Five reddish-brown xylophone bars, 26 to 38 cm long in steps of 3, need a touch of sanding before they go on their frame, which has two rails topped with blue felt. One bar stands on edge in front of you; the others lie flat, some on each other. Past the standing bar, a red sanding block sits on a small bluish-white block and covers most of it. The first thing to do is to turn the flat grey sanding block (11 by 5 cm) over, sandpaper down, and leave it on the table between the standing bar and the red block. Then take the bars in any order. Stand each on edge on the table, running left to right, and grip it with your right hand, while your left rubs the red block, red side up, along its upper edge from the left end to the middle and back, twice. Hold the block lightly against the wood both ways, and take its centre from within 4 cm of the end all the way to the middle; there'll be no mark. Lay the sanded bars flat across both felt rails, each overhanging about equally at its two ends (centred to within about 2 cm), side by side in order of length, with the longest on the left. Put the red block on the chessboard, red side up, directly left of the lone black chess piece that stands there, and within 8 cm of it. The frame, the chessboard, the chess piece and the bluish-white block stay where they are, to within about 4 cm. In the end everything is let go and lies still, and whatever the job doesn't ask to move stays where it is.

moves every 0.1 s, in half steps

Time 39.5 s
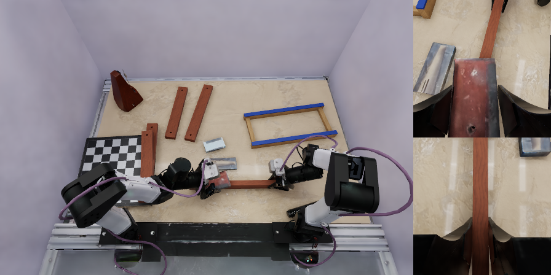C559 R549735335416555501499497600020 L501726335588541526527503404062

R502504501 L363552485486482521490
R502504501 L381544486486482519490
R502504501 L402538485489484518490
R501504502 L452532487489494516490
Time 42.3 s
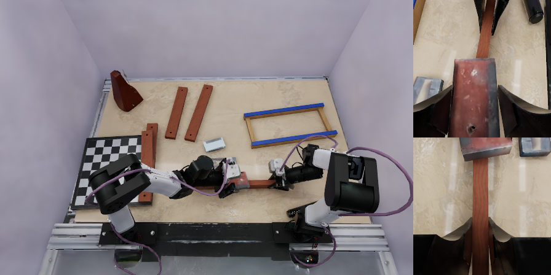C559 R549735335416555501499497600020 L518727334590540518519503402062

R502504501 L366548496493488519490
R502504501 L365550494491484518490
R501504502 L363550491490482520490
R502504501 L363552487488482520490
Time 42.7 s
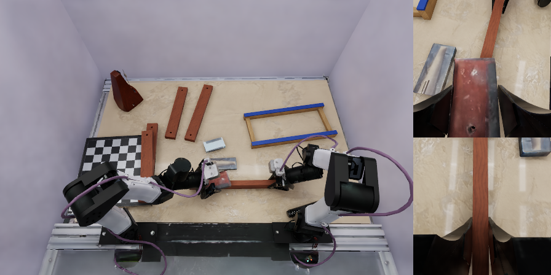C559 R549735335416555501499497600020 L501727335588540526527503404062

R502504501 L363554485486480521490
R502504501 L379560481483482522490
R502504501 L393566475480486526490
R502504501 L423550470478492527490
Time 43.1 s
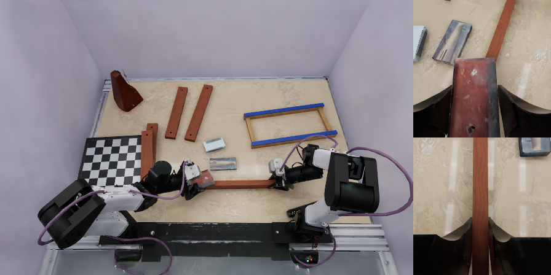C559 R549735335416555501499497600020 L487727336585540535536504407062

R502504501 L443534468476496529490
R502504501 L463504477482498522490
R502504501 L481472493490498512490
R502504501 L491474504495498509490
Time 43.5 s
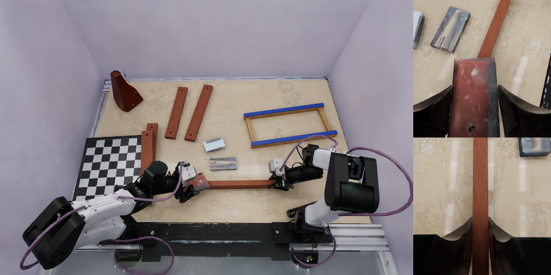C559 R549735335416555501499497600020 L482726333582546533537501407062

R501504502 L497480510498498506490
R502504501 L497492512498498506490
R502504501 L495498509498498506490
R501504502 L499494512
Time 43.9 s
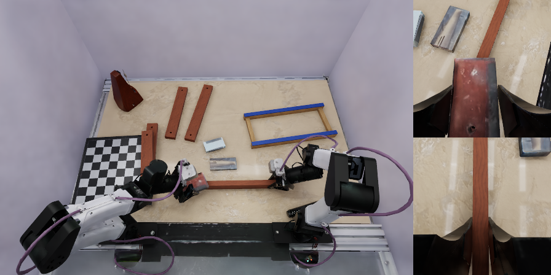C559 R549735335416555501499497600020 L482725332582548532537500407062

R501504502 L500490515
R501504502 L502488515
R502504501 L501492511
R502504501 L500498506
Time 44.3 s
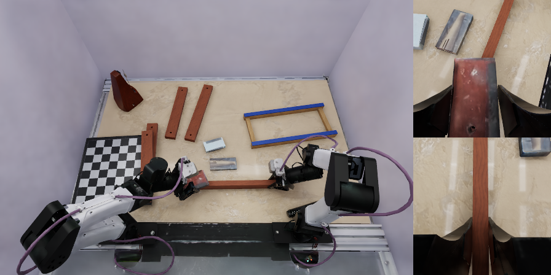C559 R549735335416555501499497600020 L482723334581548534538501407062

R502504501
R502504501
R502504501
R502504501
R501504502
R501504502 L509488511503504497490
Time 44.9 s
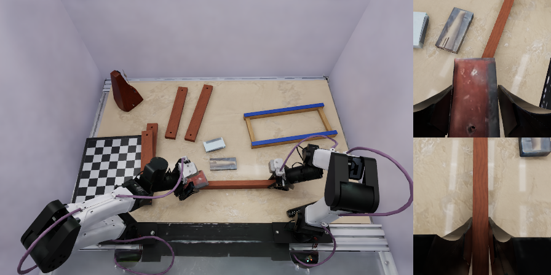C559 R549735335416555501499497600020 L482723334581549534538501407062

R502504501 L516480523505506497490
R501502496486500498490 L535470560508508494490
R501502490476502497490 L553462587510512492490
R501498490453502497490 L568470616511514491490
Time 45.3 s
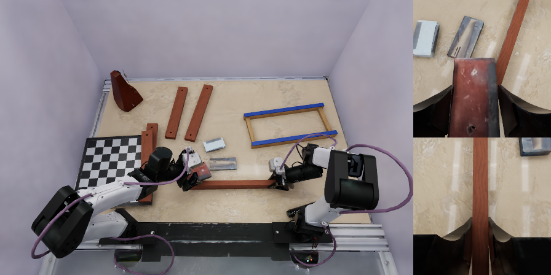C559 R549735335416554498499501600020 L486722344580550534538502408062

R499494487437502497490 L576476631514514487490
R500492492422502495490 L581486636516516486490
R500490494416500496490 L579496636514516487490
R500490500421500495490 L575500628513514489490
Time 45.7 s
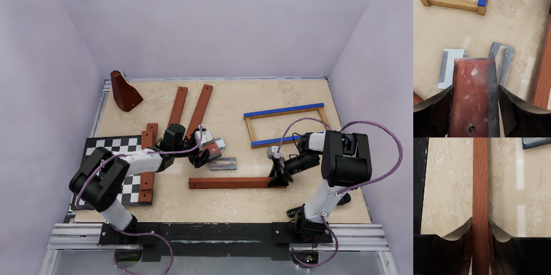C559 R549734336416551484500529596020 L495723364581548533536503407062

R501492504429498495490 L568502621511512489490
R502496509452496495490 L551512585507510491490
R502500515472496496490 L537520554502510494490
R501500519497496497514 L522520518499508496490
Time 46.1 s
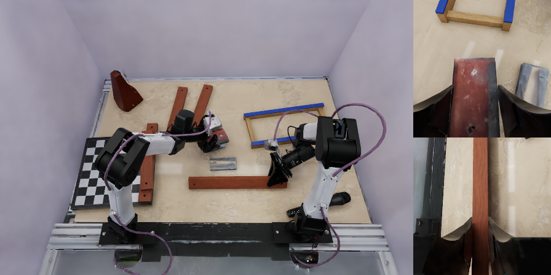C559 R549734337415543468500560580020 L503727383583545533534505406062

R502502523513496497505 L515516500497508497490
R502502530528496495518 L508506492499508496490
R498498537540498499510 L508498492501508496490
R495490540549500501527 L508494492501508496490
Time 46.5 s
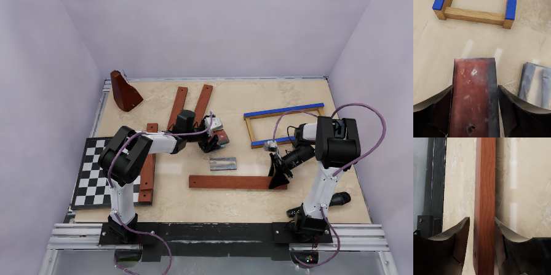C559 R549734335417545467499559581039 L503729383583546532534505406062

R497492549562500502519 L508494492501506496490
R495488555563502503530 L508494492499506496490
R494486560563504503519 L508496492499506496490
R481466563556508499521 L507496491499506496490
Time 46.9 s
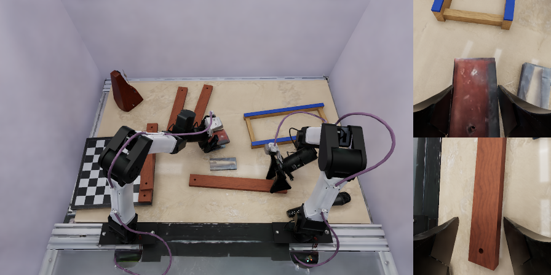C559 R549733335418551474500545589072 L504729383583546531532504406062

R471450569552512493509 L505496495
R441434577551518479500 L505498497
R417428581552524469500
R393442580562528457496
